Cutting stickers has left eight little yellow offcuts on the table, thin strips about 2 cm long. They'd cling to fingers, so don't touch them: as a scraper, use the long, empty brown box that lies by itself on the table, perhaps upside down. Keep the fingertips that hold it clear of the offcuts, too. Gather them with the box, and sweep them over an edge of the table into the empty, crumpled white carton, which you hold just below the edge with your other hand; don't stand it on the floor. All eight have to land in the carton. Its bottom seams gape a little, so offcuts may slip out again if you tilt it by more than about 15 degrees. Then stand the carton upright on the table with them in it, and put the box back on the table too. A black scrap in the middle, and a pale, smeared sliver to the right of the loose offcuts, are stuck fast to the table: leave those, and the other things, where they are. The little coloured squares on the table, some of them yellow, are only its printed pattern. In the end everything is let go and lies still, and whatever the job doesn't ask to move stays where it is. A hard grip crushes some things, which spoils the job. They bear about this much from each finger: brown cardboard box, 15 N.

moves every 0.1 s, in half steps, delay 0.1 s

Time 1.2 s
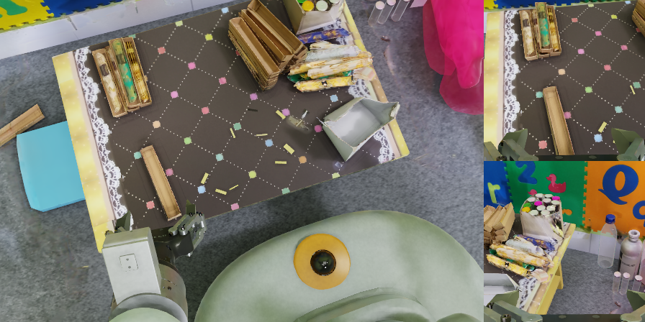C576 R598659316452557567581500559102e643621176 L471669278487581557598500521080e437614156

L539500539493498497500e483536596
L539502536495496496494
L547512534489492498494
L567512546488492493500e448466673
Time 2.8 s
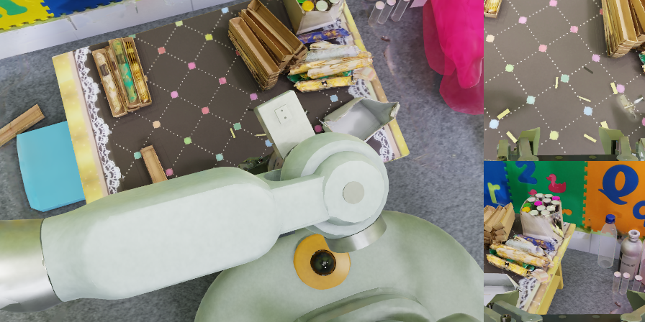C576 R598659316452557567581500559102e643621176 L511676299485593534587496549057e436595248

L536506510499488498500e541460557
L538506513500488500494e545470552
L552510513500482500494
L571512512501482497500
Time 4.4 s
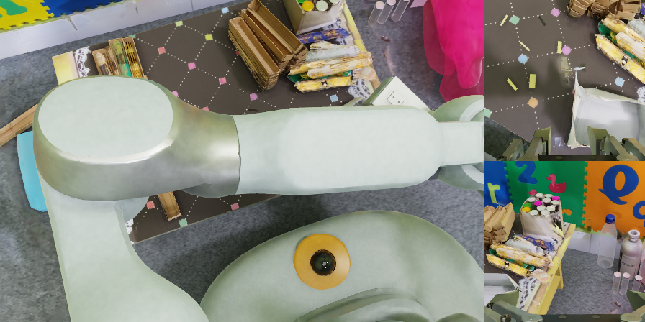C576 R598659316452557567581500559102e643621176 L543685305481594527565491575036e470594274

L508510504
L508510504499496498500
L507508503
L506504501
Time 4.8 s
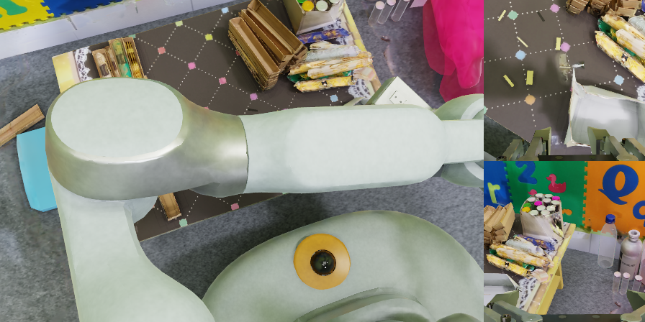C576 R598659316452557567581500559102e643621176 L544687306481594526564492576036e471595274

L506500501
hold
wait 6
L500506500500500500495
L498510501500502500495
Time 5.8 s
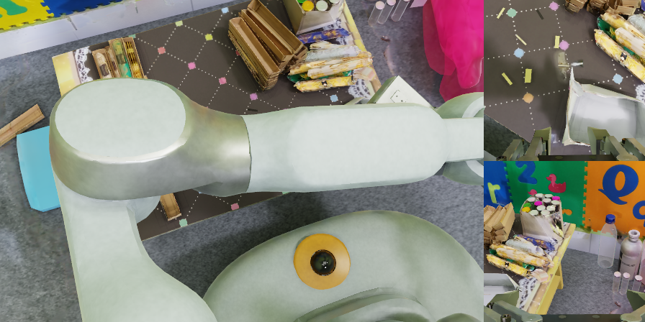C576 R598659316452557567581500559102e643621176 L545687306481595526564491577036e472596274

L496512501
L494512502
L492512503501500502495
L492512503501500502495
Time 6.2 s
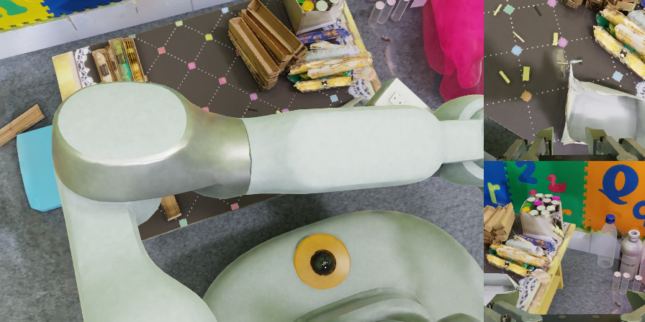C576 R598659316452557567581500559102e643621176 L545689306482595527564491576031e472597274

L492514503500500500495
L493514504
L492512503
L492512503
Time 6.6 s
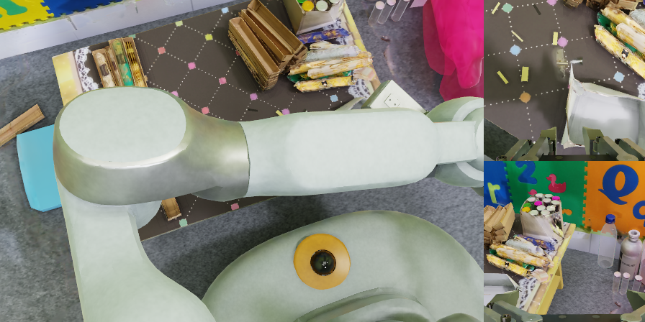C576 R598659316452557567581500559102e643621176 L545691307482595527564491576026e472598274

L492512503499500503495
L491514504499500503495
L495512503500502500495
L495512503
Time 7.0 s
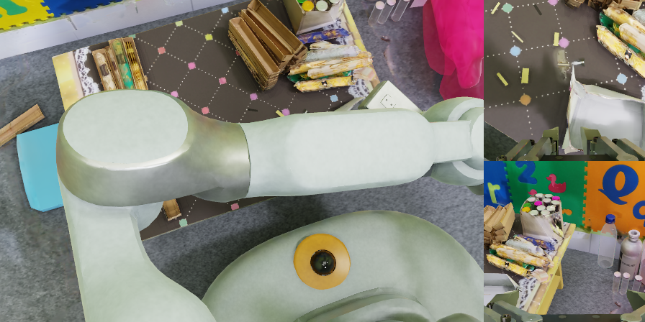C576 R598659316452557567581500559102e643621176 L544693308482595527564491576022e472599273

L492512503
L492512503
L494508502499500503495
L494504502499500503495
